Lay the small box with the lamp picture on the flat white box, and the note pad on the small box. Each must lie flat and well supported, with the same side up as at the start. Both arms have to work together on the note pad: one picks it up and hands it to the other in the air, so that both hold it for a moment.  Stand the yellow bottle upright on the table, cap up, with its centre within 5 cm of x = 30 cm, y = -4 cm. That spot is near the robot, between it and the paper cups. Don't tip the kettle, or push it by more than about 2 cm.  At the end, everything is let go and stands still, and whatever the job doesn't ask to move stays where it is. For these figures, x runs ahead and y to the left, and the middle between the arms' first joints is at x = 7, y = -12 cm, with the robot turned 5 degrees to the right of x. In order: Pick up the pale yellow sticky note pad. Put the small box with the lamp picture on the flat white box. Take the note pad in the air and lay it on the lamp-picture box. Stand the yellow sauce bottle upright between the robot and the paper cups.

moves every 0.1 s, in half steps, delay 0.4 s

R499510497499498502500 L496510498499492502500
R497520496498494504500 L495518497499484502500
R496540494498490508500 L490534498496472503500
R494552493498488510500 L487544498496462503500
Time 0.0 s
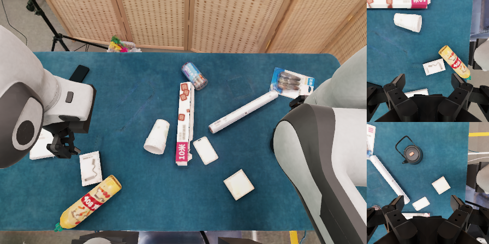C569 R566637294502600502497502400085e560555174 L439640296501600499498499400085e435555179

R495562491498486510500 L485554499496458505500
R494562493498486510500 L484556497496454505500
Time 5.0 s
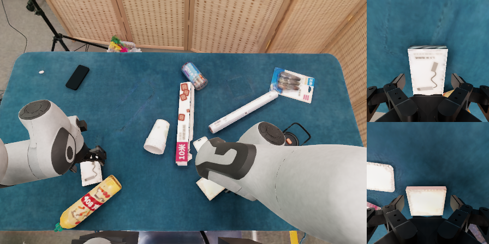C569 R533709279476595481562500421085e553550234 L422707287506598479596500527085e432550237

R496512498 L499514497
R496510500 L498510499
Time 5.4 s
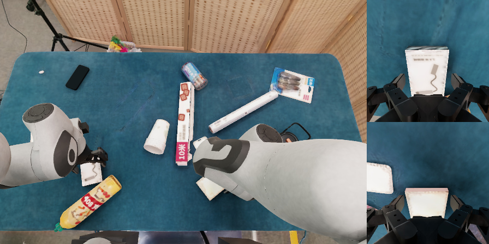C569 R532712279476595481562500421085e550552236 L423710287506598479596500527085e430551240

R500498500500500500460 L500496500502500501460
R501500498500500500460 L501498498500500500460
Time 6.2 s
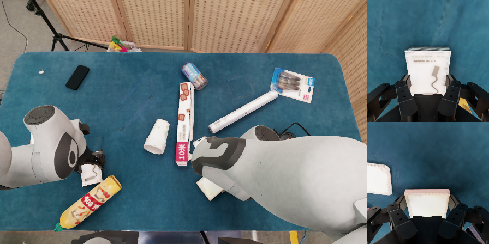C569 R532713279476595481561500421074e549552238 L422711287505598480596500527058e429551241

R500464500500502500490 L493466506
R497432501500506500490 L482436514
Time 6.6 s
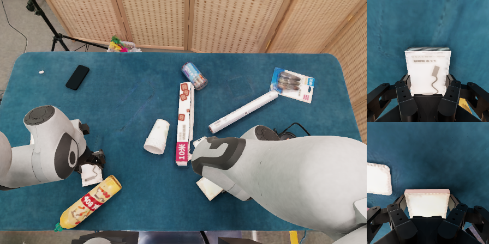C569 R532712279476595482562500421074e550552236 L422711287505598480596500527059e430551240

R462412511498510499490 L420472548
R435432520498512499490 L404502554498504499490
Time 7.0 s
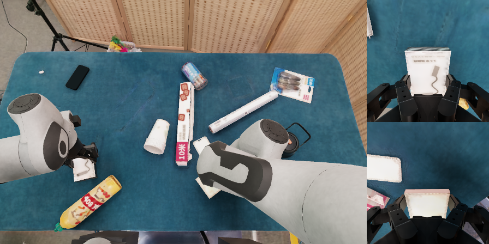C569 R530699279475595483558500418074e559547222 L418699290505598480596501527059e434548231

R409468534498512499490 L410496555498506499490
R408470531498512499490 L406500553
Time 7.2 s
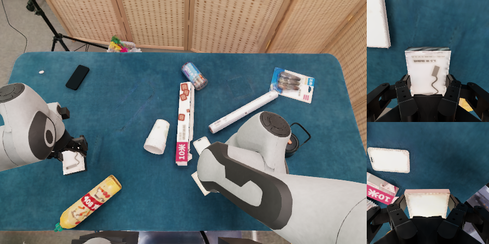C569 R523688282474595484553500415074e563546213 L406697297505598480597500526059e430549234

R409470534497512501490 L409500556500504500490
R419472530499510502490 L419504550
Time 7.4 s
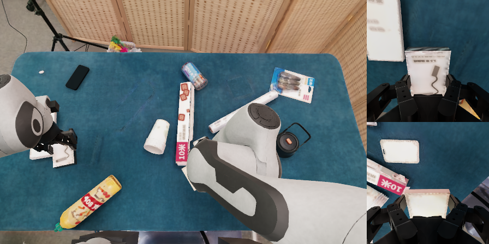C569 R514684285473595486549501413074e562546212 L397697303505598480597500525059e425551240

R430476526498510499490 L428506543
R451484519498508499490 L454512527498502499490
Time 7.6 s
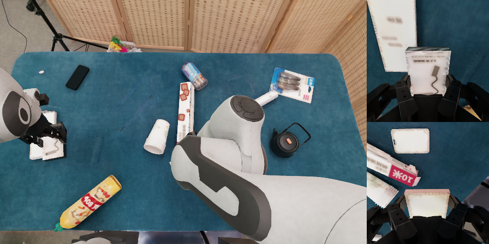C569 R507681288473595486546500411074e560546214 L390697307505598480597500523059e422553243

R465488512 L472516518
R490498506 L490508506
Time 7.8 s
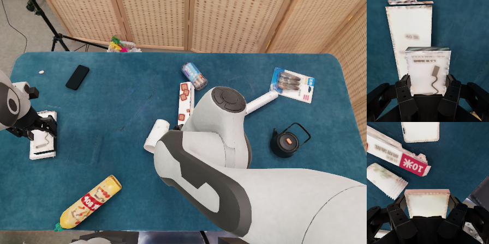C569 R495677292472595488542501409074e557547217 L378698314504598480598500522059e417557249

L496500505
L497496501
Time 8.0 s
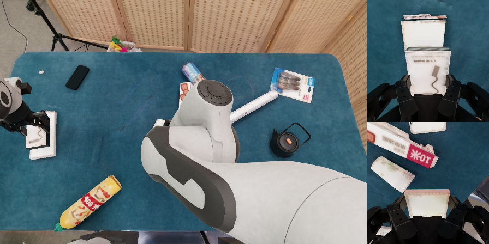C569 R489675294472595488539500408074e555547219 L372699317505598480598500522059e414559252

L500496500
hold
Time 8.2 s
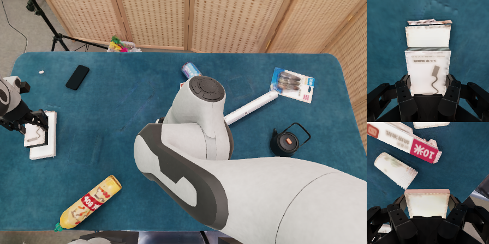C569 R488675295471595488539500408074e555547219 L372701317505598479598500521059e412560253

L497496501
hold
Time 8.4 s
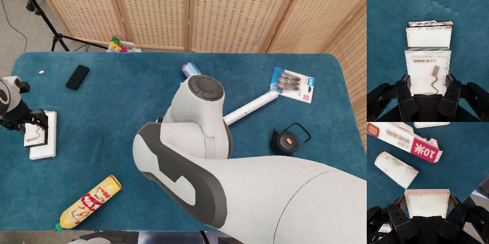C569 R488675295471595488539500408074e554547219 L371701318505598479598500521059e412561254

hold
hold
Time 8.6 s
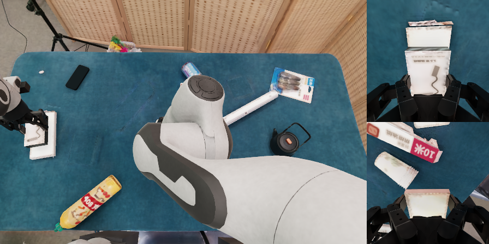C569 R488675295472595488539500408074e554547219 L371701318505598479598500521059e412560254

hold
L501508503
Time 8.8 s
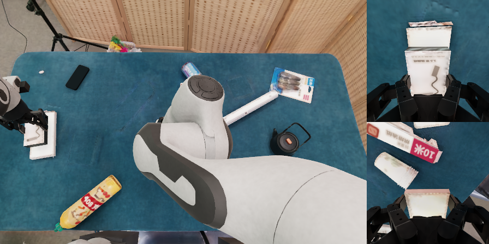C569 R488675295472595488539500408074e554547220 L371701318505598479598500521059e412560254

L503516504
L502520505
L501520507
L500514504
L500514504
L501516503
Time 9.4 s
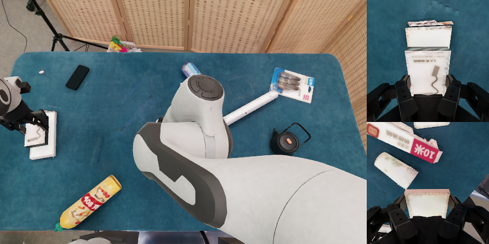C569 R488675295472595488539500408074e554547220 L372703318505598479598500521059e412561255

L499510502501500503526
L499504502501500503526
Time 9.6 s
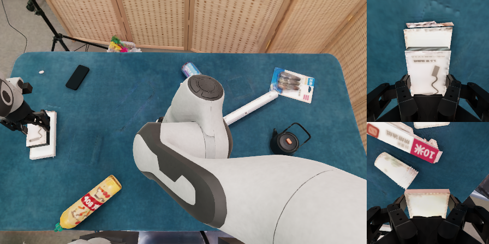C569 R488675295472595488539500408074e554547220 L372704318505598479598500521059e411562256

L499500502500500500526
L500500500500498500520
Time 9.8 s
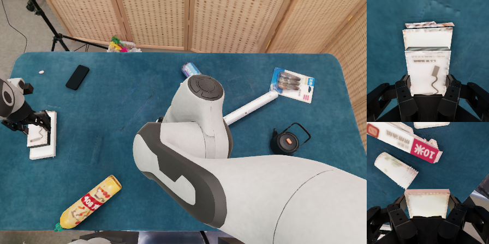C569 R488675295472595488539500408074e554547220 L372705318505598479598500521059e411563256

L500500500500498500510
hold
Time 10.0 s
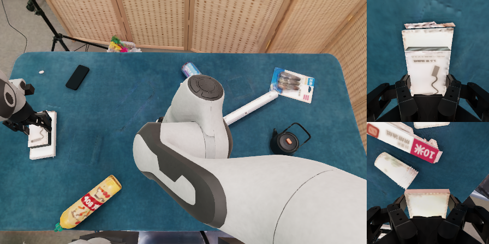C569 R488675295472595488539500408074e554547220 L372706318504598479598500521065e411563257

hold
hold
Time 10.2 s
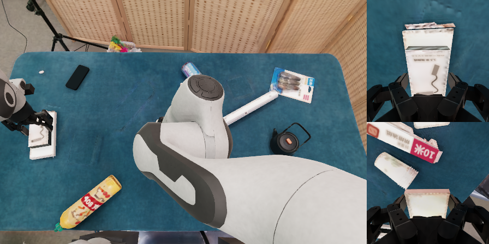C569 R488675295472595488539500408074e554547220 L372706318504598479598500521083e411563257

hold
R492500503 L501482503501502498500
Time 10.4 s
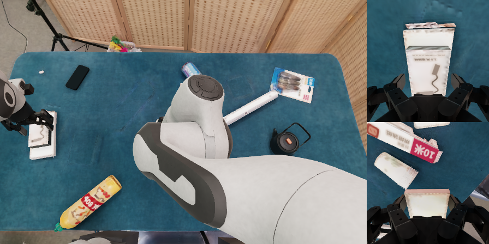C569 R488675295472595488539500408074e554547220 L372706318504598479598500521085e411563257

R484500506 L500462504
R472500509 L513430502507512494500
R464500511 L525414499512520493500
R457500515 L551432486520530490500
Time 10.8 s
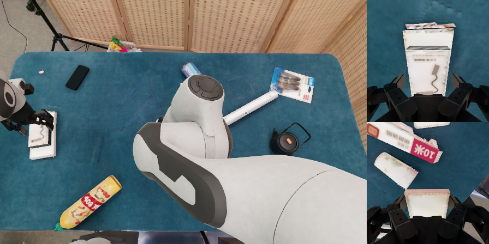C569 R488675295472595488539500408074e554547220 L372705319504598479598500521084e411563256

R455500516 L562458476524538487500
R452500517 L571474476527538484500
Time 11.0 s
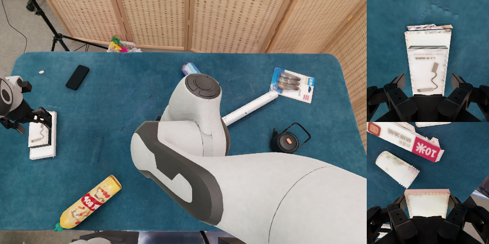C569 R485675296472595488539500408074e553548221 L372699320505598481599499517084e414559252

R452500517 L566470478527538486500
R454500518 L565462480527538486500
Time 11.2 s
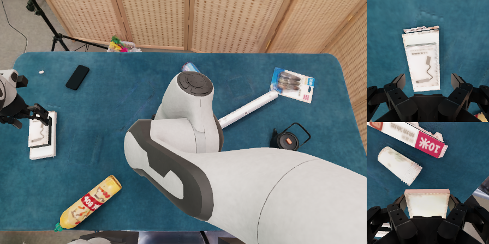C569 R482675297472595488539500408074e551548223 L375691320506599486599496509084e417556247

R455502516 L567464481527538486500
R455500516 L565466480527538486500
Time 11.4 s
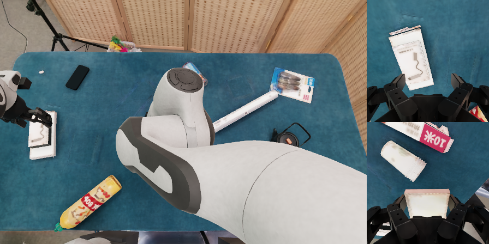C569 R476675299472595488539499408074e549549226 L384687317511599496599489490084e423551239

R455500516 L565466480527538486500
R455500516 L568466479525540485500
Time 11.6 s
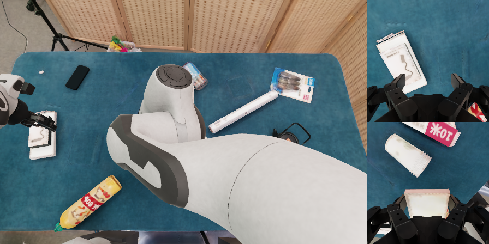C569 R471675301472595488539500408074e546550229 L391683315515599503596486475084e427549232

R455500516 L566464478525540485500
R453500515 L567464481525538485500
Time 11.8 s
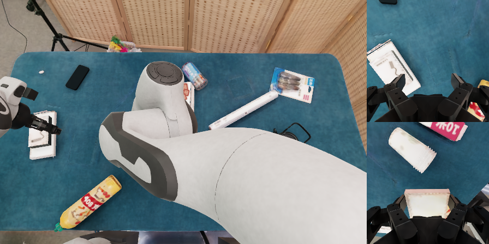C569 R468675302472595488539500408074e545551231 L396681313520598509592485463084e431548228

R453498515 L567464481527538484500
R455498516 L566468478527538484500
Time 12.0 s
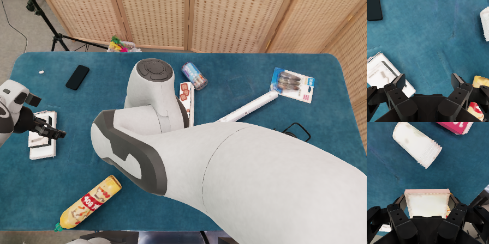C569 R462675304472595488539500408074e542553234 L404676311528595516582485445084e436547220

R455500516500502500490 L566470478527538486500
R458500513 L560480486523536489500
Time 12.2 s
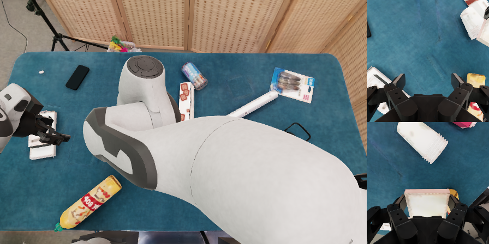C569 R457675306472595488539500408074e539554236 L411672309535591520573486432084e439546214

R462500511 L554488493520532490500
R474498508 L537502497513522491500
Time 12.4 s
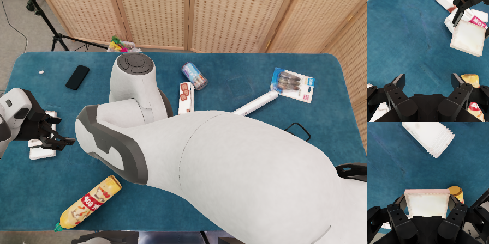C569 R452675308472595488539500408074e537556239 L418669307544587523561490421084e441547209

R483498507 L524510500508512493500
R492500503 L510510502504506497500
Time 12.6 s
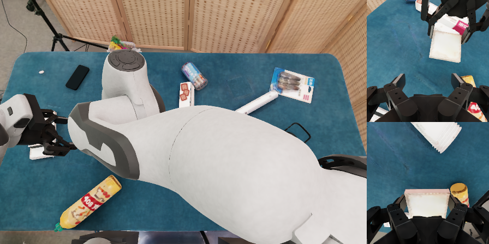C569 R449675309472595488538500408074e535557240 L423667305549584524552494415084e441547205

R496500500 L505504503
hold
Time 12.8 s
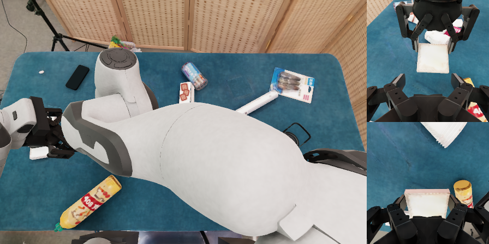C569 R445675310472595488538500408074e533558242 L429666305555580524541499409084e440547204

hold
hold
